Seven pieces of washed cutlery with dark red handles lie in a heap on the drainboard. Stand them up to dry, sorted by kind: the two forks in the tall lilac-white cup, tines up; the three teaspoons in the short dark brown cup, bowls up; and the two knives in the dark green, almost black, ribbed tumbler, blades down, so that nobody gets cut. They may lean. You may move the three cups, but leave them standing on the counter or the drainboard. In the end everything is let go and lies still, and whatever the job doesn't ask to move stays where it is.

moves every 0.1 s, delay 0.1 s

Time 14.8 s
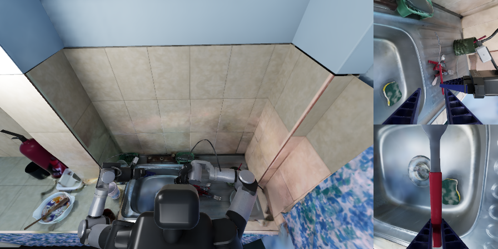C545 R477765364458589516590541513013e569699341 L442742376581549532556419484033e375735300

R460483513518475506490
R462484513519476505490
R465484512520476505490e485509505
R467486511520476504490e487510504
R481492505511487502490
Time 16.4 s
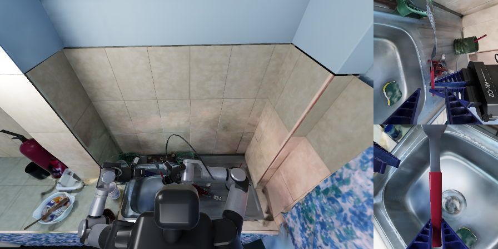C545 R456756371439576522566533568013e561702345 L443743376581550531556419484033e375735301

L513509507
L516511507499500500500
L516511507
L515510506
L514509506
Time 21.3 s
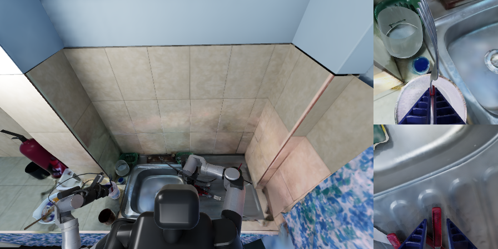C545 R507791378500600500535500594027e556705346 L369760365530568567591500459006e372732265

R501508499 L500508499500500501512
R500505499500499500473 L500502500500500500508
R499502500500499500473
R499501499499500501487
R499501500500500501489
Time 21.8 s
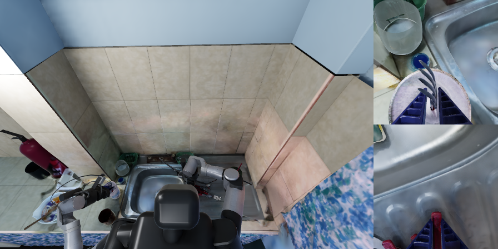C545 R507793378500600500534500594012e556706346 L369762364530568567591500459017e373734264

R499501500500500500489
R499501499500500500489
hold
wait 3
R500498499 L499496498
R500494499 L498492495
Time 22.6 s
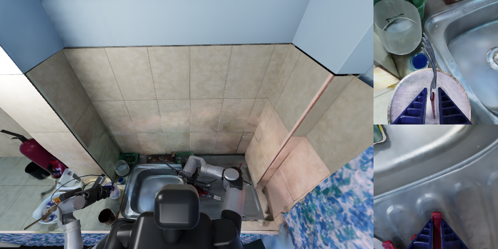C545 R507793377500600500534500594012e557705346 L369761364531568566591500458017e373733263

R499485500499503501490 L494484490
R498477502499505502490 L492478485
R494475502499513505490 L497473484498498498516
R491476501498520508490 L504472484496498496516
R486478500495525510490 L523474488492497490508
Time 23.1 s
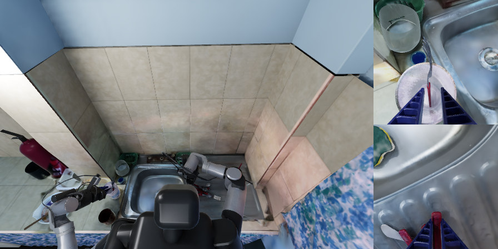C545 R505784377492600497551506586012e558703345 L369750357533569565591495460031e370729262

R481480499494528511490 L539477491487494485500
R475479499492529511490 L553482495485494484500
R470477498491529512490 L561487498485494483500
R464476497489529511490e496508500 L565493499485495484500e490484511
R461476495488528511490e493510501 L565496501485496485500e489483514
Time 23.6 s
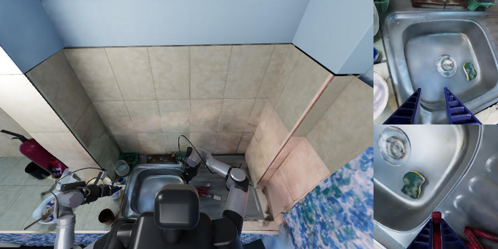C545 R491773375469595491584531544012e560703345 L397741355548571551587457479032e365721268

R455475494486527511490 L565500500484496486500
R453476495485526510490 L566500502484495487500
R452477495484526510490 L567502502482495488500
R453477495483525510490 L566503502481496487500
R456479495481524509490 L565504502479495487500
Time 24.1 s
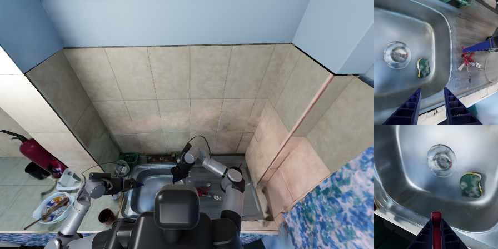C545 R464760371445582485583552480012e554707346 L435742357564570531571431511032e361712282

R458480495480524508490 L565504502477494487500
R477488497489513505490 L537503501487497493500
R494495499498502501490e497506499 L510501500497500498500e502503508
Re498505499 Le501505500
R499498500
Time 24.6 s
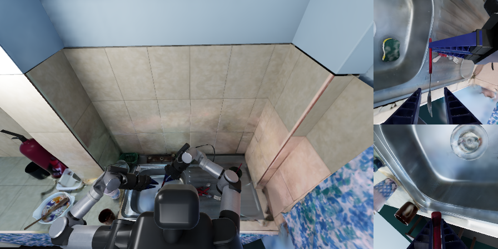C545 R456756370438577484575553460012e551710346 L448743357569569522564427525032e360708294

hold
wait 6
L502503501
L504506502
L509512503501500500500
L512516505
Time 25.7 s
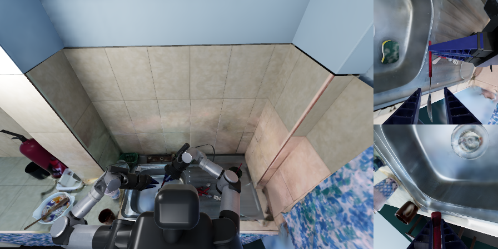C545 R456756370438577484575552460012e551710346 L450746360569568525564427524032e361710295

L514517503
L514517504
L514516504
L514514503
L509509501500500500469
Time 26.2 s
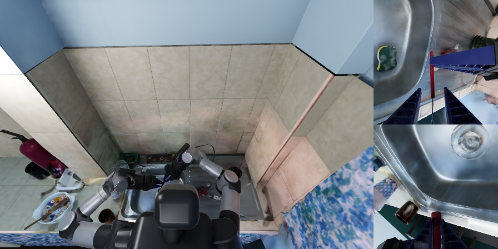C545 R456756370438577484575552460012e551710346 L457753362569568525564427524025e363714299

L504504499500500500469
L501502498500500500483
L501501498
L501501498
L501501498
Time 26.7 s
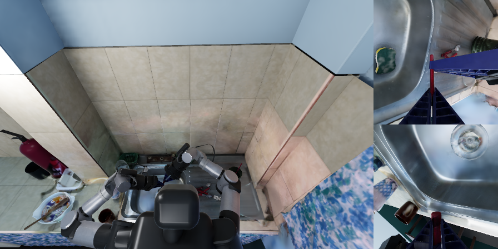C545 R456756370438577484575552460013e551710346 L457754362569568525564427523005e364715300

L501501498
L501501498
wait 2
R500499500500500501516
R500498500500500501516
R504494501500500500512
R508492502
R513489503503497499500 L491496498496496500496
R516488502506494498500 L483492495493492500496
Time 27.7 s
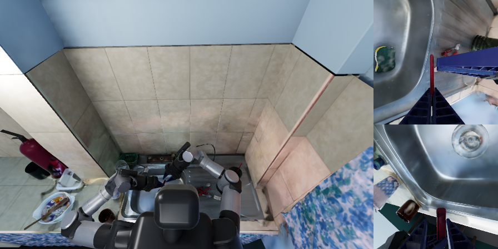C545 R459752371439577484576553464026e552707346 L455753361568569524562428529005e362712295

R518492502511487495500 L467487489488486500496
R519496501515481493500 L455483483483481499496
R523502500517479492500 L444484480481478500496
R526506499517477491500 L440487478481477501496
R531509497516475490500 L437490478481476501496
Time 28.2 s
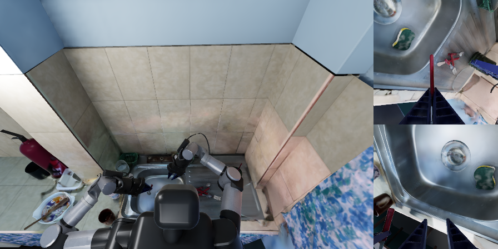C545 R469751371452587488587549505026e553702347 L433746351561575523546442567005e359704280

R535510497515475489500 L437492478482475500496
R540513497514475489500 L437495478483474500496
R543514496513473489500 L437498477484474500496
R547518496511473488500 L437502476484473500496
R548521495510473488500 L438504476484472500496
